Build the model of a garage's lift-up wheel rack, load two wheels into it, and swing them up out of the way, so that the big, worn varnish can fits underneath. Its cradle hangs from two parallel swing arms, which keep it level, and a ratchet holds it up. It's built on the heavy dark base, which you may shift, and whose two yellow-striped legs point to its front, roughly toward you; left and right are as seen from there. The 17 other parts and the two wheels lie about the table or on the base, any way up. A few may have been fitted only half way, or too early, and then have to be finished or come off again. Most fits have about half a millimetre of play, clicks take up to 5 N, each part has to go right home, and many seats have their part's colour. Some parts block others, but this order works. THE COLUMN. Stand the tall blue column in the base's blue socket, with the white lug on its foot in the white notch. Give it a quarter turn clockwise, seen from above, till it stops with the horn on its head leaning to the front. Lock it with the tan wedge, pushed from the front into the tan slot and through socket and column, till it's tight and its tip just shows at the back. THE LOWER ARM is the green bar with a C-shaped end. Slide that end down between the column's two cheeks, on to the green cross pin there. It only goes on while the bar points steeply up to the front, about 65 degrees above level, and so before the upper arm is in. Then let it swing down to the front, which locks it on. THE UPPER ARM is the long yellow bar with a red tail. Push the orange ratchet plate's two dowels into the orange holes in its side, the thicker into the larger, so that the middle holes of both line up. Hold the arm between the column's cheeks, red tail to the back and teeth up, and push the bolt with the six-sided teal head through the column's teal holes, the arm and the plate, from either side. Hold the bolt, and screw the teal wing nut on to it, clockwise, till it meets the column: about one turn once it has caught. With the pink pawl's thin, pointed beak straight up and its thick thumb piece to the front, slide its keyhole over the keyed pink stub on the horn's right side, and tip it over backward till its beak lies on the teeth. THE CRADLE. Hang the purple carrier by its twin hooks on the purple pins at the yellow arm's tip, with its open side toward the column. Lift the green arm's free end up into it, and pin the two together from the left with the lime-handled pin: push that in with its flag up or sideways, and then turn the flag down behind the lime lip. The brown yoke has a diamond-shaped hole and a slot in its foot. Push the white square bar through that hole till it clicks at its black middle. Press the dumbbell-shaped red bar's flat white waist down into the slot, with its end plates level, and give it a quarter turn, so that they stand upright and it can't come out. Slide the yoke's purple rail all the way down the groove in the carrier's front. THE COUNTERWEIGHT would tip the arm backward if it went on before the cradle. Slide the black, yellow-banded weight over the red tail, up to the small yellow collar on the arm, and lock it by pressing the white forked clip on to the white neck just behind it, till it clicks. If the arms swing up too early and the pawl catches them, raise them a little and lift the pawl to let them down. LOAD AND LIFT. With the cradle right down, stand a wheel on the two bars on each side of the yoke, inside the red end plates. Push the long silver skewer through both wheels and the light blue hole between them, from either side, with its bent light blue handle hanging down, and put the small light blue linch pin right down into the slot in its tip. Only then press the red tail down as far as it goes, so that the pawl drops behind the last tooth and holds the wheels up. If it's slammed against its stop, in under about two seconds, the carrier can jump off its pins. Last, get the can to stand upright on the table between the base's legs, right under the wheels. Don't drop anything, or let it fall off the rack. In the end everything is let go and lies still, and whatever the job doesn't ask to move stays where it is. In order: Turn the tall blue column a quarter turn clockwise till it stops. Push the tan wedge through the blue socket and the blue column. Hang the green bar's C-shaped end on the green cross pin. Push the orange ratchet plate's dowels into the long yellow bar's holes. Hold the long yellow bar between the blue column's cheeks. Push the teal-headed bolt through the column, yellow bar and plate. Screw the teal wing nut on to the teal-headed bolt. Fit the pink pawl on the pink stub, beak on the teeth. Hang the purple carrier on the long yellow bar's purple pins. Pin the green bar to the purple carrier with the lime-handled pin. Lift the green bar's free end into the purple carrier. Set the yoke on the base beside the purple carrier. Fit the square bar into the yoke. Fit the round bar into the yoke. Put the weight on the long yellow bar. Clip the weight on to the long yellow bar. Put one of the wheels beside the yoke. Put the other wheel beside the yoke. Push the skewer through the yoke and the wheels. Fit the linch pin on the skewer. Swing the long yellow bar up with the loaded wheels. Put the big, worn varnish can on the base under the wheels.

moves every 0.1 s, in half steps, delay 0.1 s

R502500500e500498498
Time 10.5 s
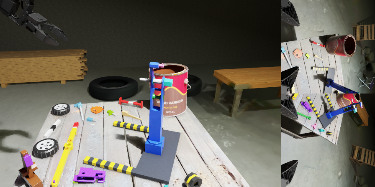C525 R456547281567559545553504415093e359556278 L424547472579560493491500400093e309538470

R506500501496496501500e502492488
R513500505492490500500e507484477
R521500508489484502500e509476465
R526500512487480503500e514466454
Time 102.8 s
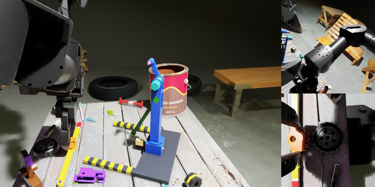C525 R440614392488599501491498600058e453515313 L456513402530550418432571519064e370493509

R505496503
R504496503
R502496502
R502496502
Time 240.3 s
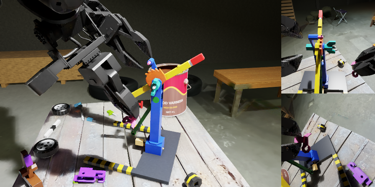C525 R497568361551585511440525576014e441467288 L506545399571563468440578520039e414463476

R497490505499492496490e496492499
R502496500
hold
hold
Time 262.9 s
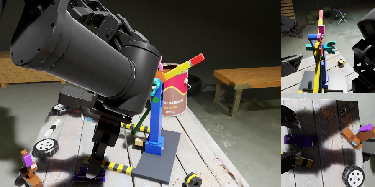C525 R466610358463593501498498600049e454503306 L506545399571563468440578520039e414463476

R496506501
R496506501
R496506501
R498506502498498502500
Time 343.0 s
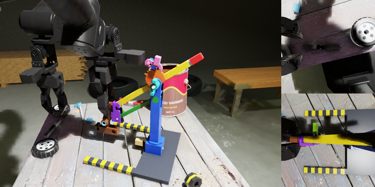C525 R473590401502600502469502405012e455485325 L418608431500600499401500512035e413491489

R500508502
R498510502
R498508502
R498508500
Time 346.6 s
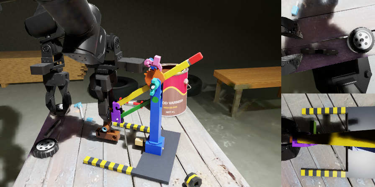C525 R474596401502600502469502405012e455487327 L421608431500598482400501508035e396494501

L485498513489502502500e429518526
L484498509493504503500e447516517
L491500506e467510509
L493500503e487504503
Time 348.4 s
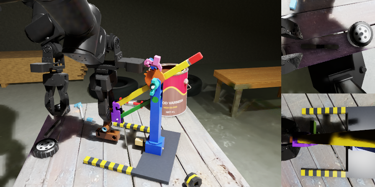C525 R473596401502600502469502405012e455487327 L418610433498597474401500511031e383499506

L500510498
L498510498
L498510498
L498510498
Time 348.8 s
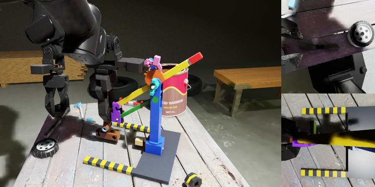C525 R473596401502600502469502405012e455487327 L418612432498597474401501511031e384499506

L500506498
L498506498
L500508498
L498510500
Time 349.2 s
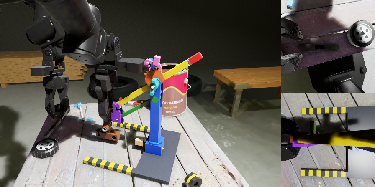C525 R473596401502600502469502405012e455487327 L418613432498597474401501511031e385499505

L500508500
L498508498
L500508498
L498510498
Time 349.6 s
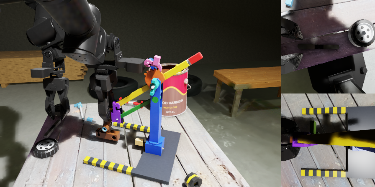C525 R473596401502600502469502405012e455487327 L417615432498597474401501511031e387500505

L500508498
L498508498
L500508498
L498510498
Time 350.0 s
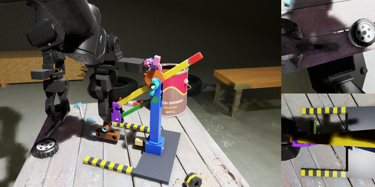C525 R473596401502600502469502405012e455487327 L417616431498597474401501511031e388501505

L498508498
L498504498
hold
hold
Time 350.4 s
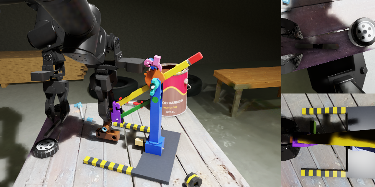C525 R473596401502600502469502405012e455487327 L417617431498597474401500511031e389501504

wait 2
L500500502500500500469
L502500502500500500469
L500500500500500500478
L500500500500500500490
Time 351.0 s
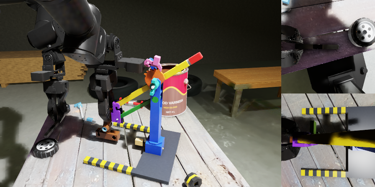C525 R473596401502600502469502405012e455487327 L417617431498597474401501511012e389501504

L500500500500500500490
L500500500500500500490
L500488500
L498476500
L500444498
L500418498
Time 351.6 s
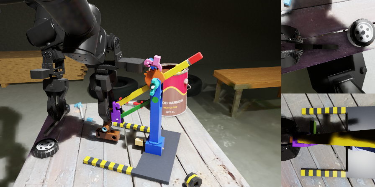C525 R473596401502600502469502405012e455487327 L417614431497597474401500511012e387500505

L507442497
L509478498
hold
hold
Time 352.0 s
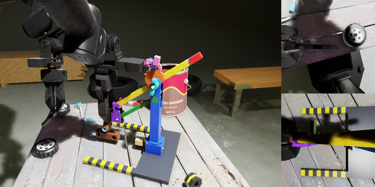C525 R473596401502600502469502405012e455487327 L417605431498597474401501511012e382497507

hold
L500466500
L500432500
L507414497
L511414498
L509414498
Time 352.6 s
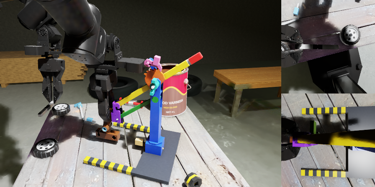C525 R473596401502600502469502405012e455487327 L416593431496597474401499511012e376495508

L511414498
L511446498
L513480499
hold
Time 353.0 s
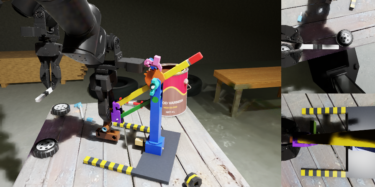C525 R473596401502600502469502405012e455487327 L417580431497597474401500511012e372493508

hold
L515500499499500496490e504498499
L547508502498498489490e513498499
L587522504498498481490e526498495
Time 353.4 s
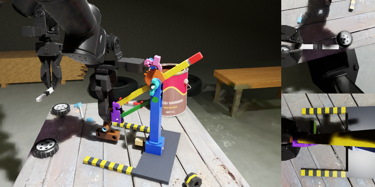C525 R473596401502600502469502405012e455487327 L419580431500596473401503511012e373493508

L623534510498498473490e540498492
L647544513497500467490e547500490
L659554519498500463490e556506487
L657562521498504461490e561514484
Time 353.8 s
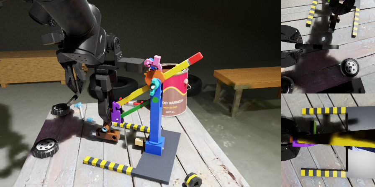C525 R473596401502600502469502405012e455487327 L447586432522593471404526510012e380493507

L650568517498508461490e563522481
L631572511498510461490e564530477
L609572505498514463490e561536474
L581568495496518469490e554538475
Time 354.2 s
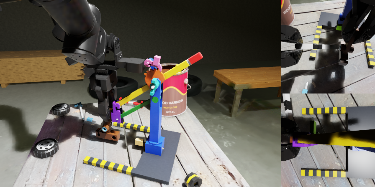C525 R473596401502600502469502405012e455487327 L475595434546583467416552514012e391496503

L557566490497518475490e546540475
L534558485496516481490e538538477
L518544483497514487490e526530481
L508528489497508493490e517518489
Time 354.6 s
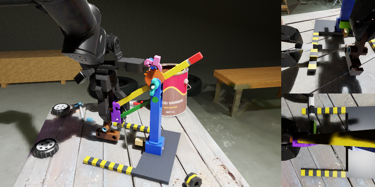C525 R473596401502600502469502405012e455487327 L489607431558570457432570522012e400503499

L501516496e507508495
L498506500
L496504499
L498504500
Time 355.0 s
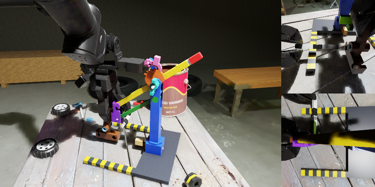C525 R473596401502600502469502405012e455487327 L490609430558568456434571523012e402505497

hold
L498504500
L496502497
hold
hold
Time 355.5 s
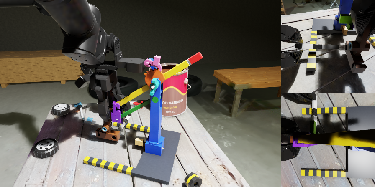C525 R473596401502600502469502405012e455487327 L490610430558568456434571523012e402505497

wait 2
L498502489e502502498
L493504474e509504494
L491502465e510504492
L495498476e505502495
L500498492
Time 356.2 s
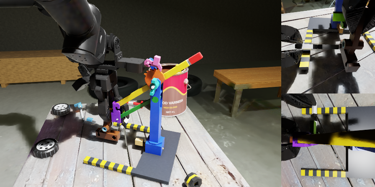C525 R473596401502600502469502405012e455487327 L488611426558569456434571523012e403506496

L504496501
L504496499
L502498500
hold
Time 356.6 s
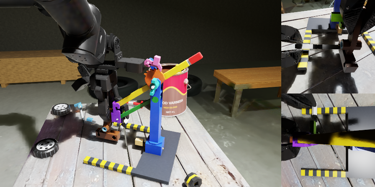C525 R473596401502600502469502405012e455487327 L489610426558568455434571523012e404506496

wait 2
L500500498
L500498498498500500490
L499498496
L499500496
L499500496
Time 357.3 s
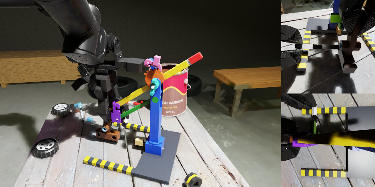C525 R473596401502600502469502405012e455487327 L489610425558568455434571523012e404506496

L497500493
L496500491
L496502489
L496502489
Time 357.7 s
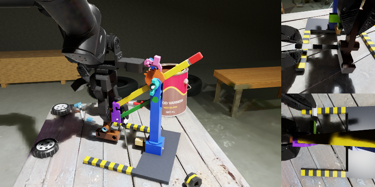C525 R473596401502600502469502405012e455487327 L488610424558568455434571523012e404506496

L496500489
L496500489
L497500487
L495500485
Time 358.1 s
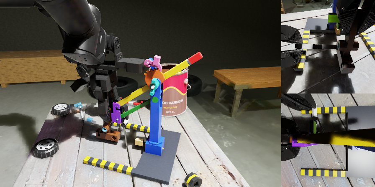C525 R474596401502600502469502405012e455487327 L488610424558568456434571523012e404507496

L493500484
L496500489
L498500491
L496500489
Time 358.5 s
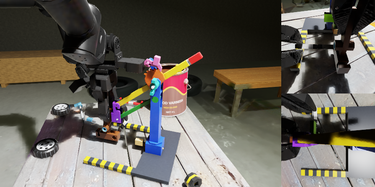C525 R473596401502600502469502405012e455487327 L487610422558568455434571523012e405507495

L497500487
L495500485
L494500482
L493498484
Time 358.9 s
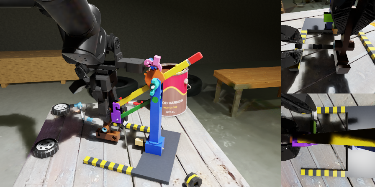C525 R474596401502600501469502405012e455487327 L488610422559568456434571523012e405507495

L493498484
L495500487
L495500485
L495500483
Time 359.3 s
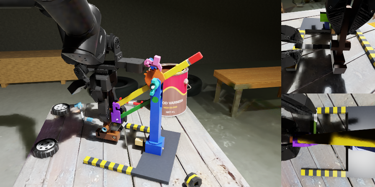C525 R473596401502600502469502405012e455487327 L487610420558568456434571523012e405507495

L495500487
L495498487
L495498485
L495500483
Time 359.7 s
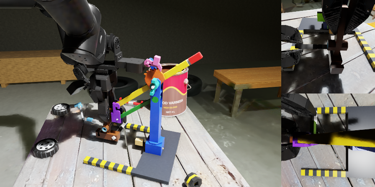C525 R473596401502600502469502405012e455487327 L486610418558568456434571523012e406507494

L494500482
L495498487
L495498487
L495500487
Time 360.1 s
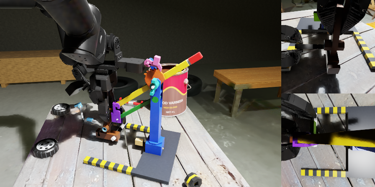C525 R473596401502600502469502405012e455487327 L486610417558568456434571523012e407508494

L495500485
L495500483
L495500487
L495498485
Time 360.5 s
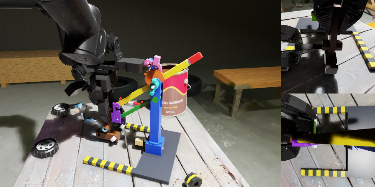C525 R474596401502600502469502405012e455487327 L486611415558568456434571523012e407508493

L495498485
L493498484
L494500482
L495500487
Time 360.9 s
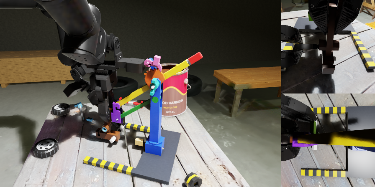C525 R473596401502600502469502405012e455487327 L485610414558568456434571523012e408508493

L495500487
L495498485
L494500482
L494500482
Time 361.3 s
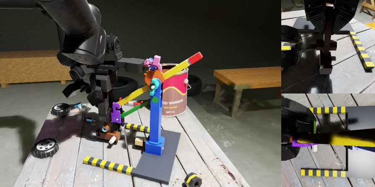C525 R474596401502600502469502405012e455487327 L485611413558568456434571523012e408508492

L495498485
L495498487
L495500487
L494500482
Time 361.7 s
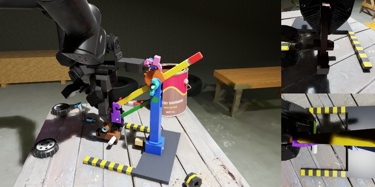C525 R474596401502600502469502405012e455487327 L484611411558568456434571523012e409509492

L494500482
L495498485
L494498489
L496498491
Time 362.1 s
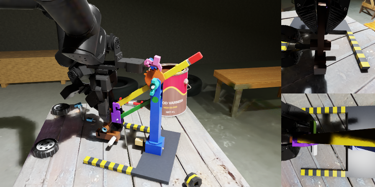C525 R474596401502600502469502405012e455487327 L484611410558568456434571523012e409509491

L497500493
L497500493
L499500496
L499500496
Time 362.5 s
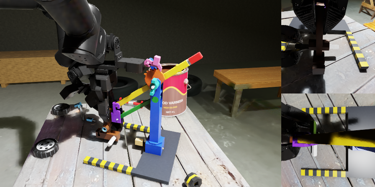C525 R473596401502600502469502405012e455487327 L484611409558568455434571523012e409509491

hold
hold
L500500502500500500520
L500500502500500500520
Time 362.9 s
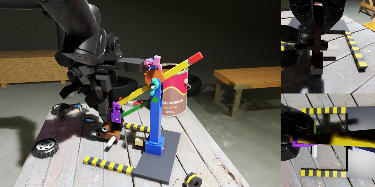C525 R473596401502600502469502405012e455487327 L483611409558568455434571523012e410509491

L502500502500498500517
L501500504500498500508
hold
hold
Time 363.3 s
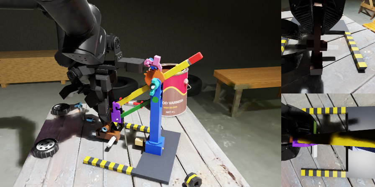C525 R473596401502600502469502405012e455487327 L483610409558568455434572522030e409509492

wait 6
L487486514e485488513
L462456533e453468539
L455444538e441464545
L477466522e464480525
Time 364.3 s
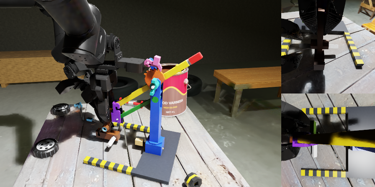C525 R473596401502600502469502405012e455487327 L480607411558568455434571522030e406507495

L495490505
hold
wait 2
R500500500500500500519
R500500500500500500519
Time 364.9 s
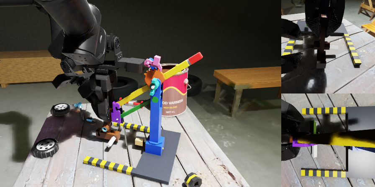C525 R473596401502600502469502405013e455487327 L477603414558568455434571522030e401504498

R500500500500500500516
R502500500500500500507
hold
hold
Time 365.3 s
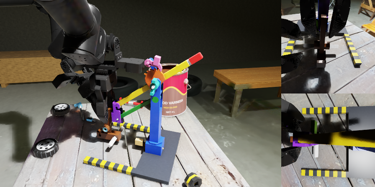C525 R473596401502600502469502405029e455487327 L477603414558568455434571522030e401504498

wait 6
R500468500e498482491
R498412500e492452478
R502390502e489440473
R505430505e493462484
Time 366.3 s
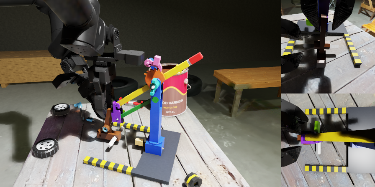C525 R473587400501600501469501405030e454484325 L477603414558568455434571522030e401504498

R502480502
hold
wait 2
L505502513502498502500e498496502
L519508547504488509500e495488503
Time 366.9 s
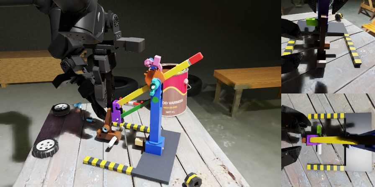C525 R473582401502600502469502405030e453480323 L477603414558568455433571522030e401504498

L537510594506476518500e492476507
L551502635507466524500e486466509
L560486660505456526500e481458512
L559464668499450526500e477454512
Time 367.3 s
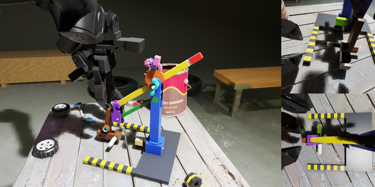C525 R473582401502600502469502405030e453480323 L483605434553579469420559511030e399499499

L554442659488448526500e473454513
L552420642481448521500e469456512
L547406618474452515500e469460512
L540398592469460510500e469466510
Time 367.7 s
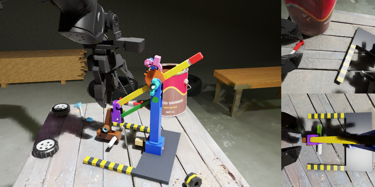C525 R473582401502600502469502405030e453480323 L492594463546586478412541476030e395490501

L536402573470466506500e472472508
L528418551475476501500e478480506
L519446528484486499500e487488503
L507478514494494499500e493496503
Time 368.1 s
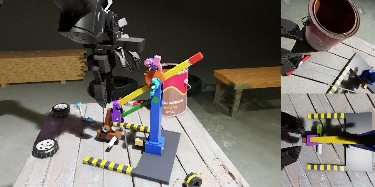C525 R473582401502600502469502405030e453480323 L498577476547583471418530451030e390485503

L502496502
hold
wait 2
L496508501497498504500e502502500
L486526507494492511500e509504498
